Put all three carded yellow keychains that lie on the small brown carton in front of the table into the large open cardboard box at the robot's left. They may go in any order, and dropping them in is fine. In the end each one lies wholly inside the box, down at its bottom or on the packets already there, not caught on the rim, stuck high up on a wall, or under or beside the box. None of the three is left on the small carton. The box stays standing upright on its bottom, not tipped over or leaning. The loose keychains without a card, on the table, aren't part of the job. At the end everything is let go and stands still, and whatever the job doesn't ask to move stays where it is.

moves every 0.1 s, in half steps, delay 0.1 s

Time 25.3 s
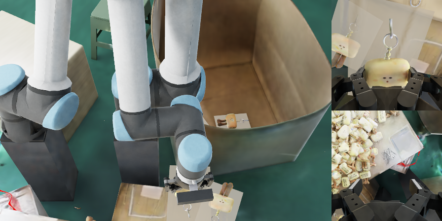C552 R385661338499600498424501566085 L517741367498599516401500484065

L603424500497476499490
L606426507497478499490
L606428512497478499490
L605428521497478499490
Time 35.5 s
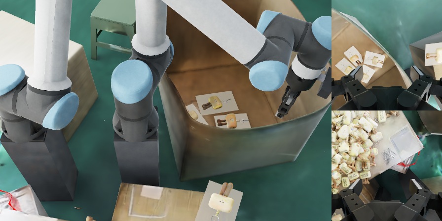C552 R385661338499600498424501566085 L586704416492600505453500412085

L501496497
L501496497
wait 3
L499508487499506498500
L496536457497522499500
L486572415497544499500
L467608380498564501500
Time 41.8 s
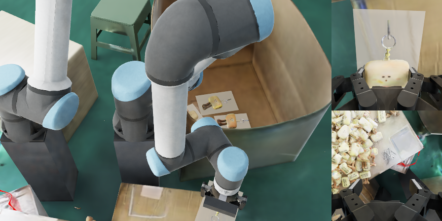C552 R385661338499600498424501566085 L542765365502600505406500534065

L500482500500500500460
L502470499498500501460
L500462500
L507436502
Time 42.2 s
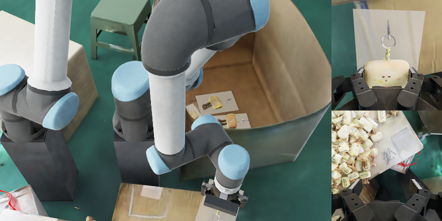C552 R385661338499600498424501566085 L543760365502600505406500534065

L512420504
L535398506500488500490
L550390508500476500490
L572390514500470500490
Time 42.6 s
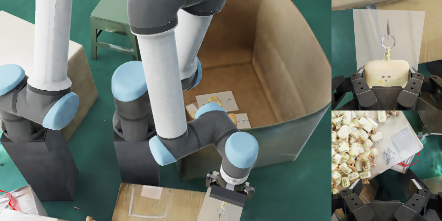C552 R385661338499600498424501566085 L546747366501600505405499530065

L581398520499472498490
L593408528499476498490
L595412533500476500490
L598418541500478500490
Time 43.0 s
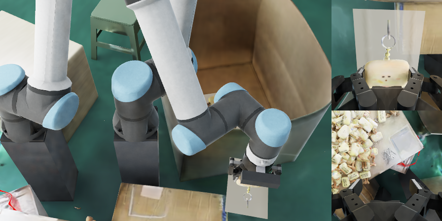C552 R385661338499600498424501566085 L563727370500600506401500511065

L597420543500480500490
L597424550499482498490
L595424555500482500490
L560454537500488500490
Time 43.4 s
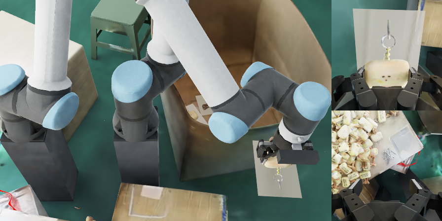C552 R385661338499600498424501566085 L581713379500600506400500499065

L524480516
hold
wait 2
L504498516502494499490
L517498554502480499490
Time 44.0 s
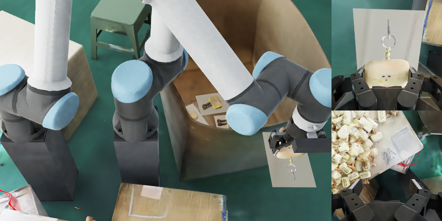C552 R385661338499600498424501566085 L584711381500600506400500496065

L530496609500458500490
L539492663500438500490
L536490705501422502490
L521488733503412501490
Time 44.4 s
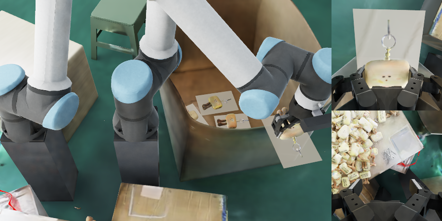C552 R385661338499600498424501566085 L589710402498600506405500468066

L500488745501406502490
L475488742500408500490
L458488725500414500490
L447490693502426499490
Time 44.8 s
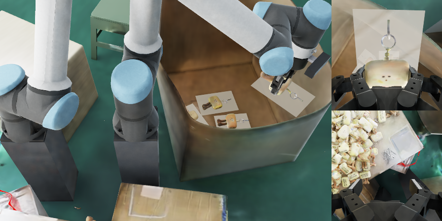C552 R385661338499600498424501566085 L588709446493600505438499422065

L450490647503440501490
L464492589500462500490
L486494540500482500490
L497496510
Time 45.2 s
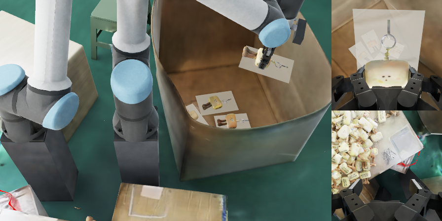C552 R385661338499600498424501566085 L580708471491600503468500405065

hold
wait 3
L505502507
L513518523500496500490
L524540549500492500490
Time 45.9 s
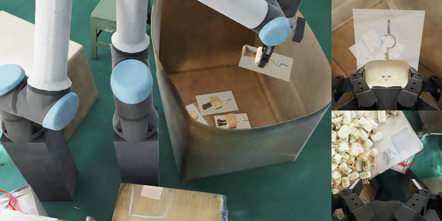C552 R385661338499600498424501566085 L581708472491600503469500405065

L533566577500488500490
L536592606500484500490
L532618629500480500490
L519644652500478500490
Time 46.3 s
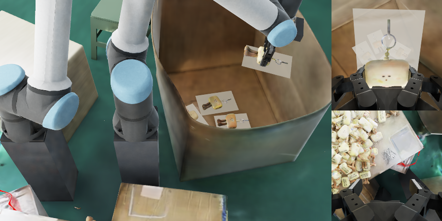C552 R385661338499600498424501566085 L587723489491600502479500402066

L501666665500476500490
L477688675500476500490
L451704676500474500490
L423718670500474500490
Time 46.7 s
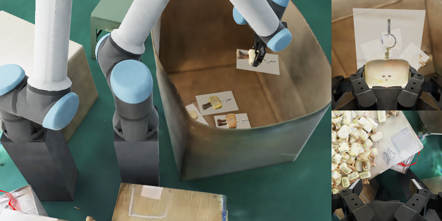C552 R385661338499600498424501566085 L586751516492600501492500400066

L398724656500474500490
L377722635500474500490
L364712612501476502490
L360696586501478502490
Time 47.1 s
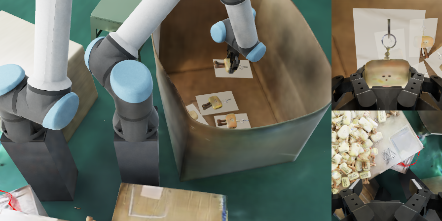C552 R385661338499600498424501566085 L564795546492600499511500401066

L367674561498482501490
L382646540498486501490
L408610523500490500490
L442568510500494500490
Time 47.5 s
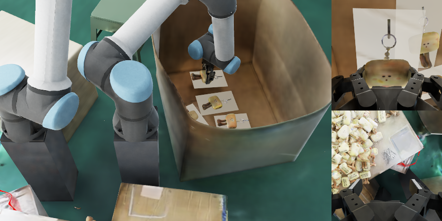C552 R385661338499600498424501566085 L545820555491600498520500402066

L474530504
L492510501
L497504499
L497504499
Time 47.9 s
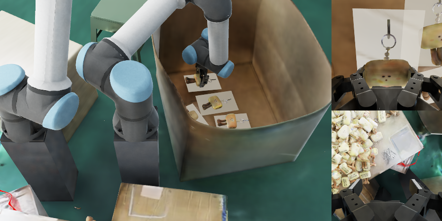C552 R385661338499600498424501566085 L540826556492600498522500402065

L497504499
L497504499
hold
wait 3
L500498500500500500520
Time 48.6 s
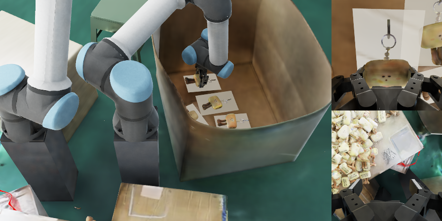C552 R385661338499600498424501566085 L540827556492600498522500402065

L500496500500500500520
L500486500500500500520
L500476500500500500513
L502446499
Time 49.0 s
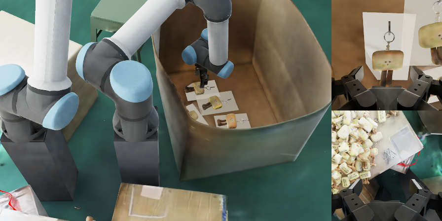C552 R385661338499600498424501566085 L539826556492600498522500402085

L505424496
L509394494
L513380490500502500500
L516372487
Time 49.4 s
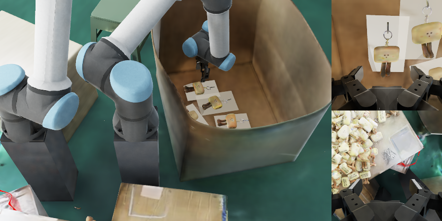C552 R385661338499600498424501566085 L540809555491600498522499402085

L518372484502504499500
L518372484
L518372484500504500500
L518372484500504500500
